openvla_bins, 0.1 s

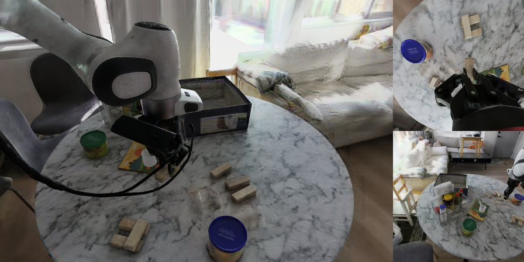R -75 94 632, 0 83 56, -86 -28 42, 24. Camera 569, 0 -82 -57

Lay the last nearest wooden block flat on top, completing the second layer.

120 131 121 127 124 126 0
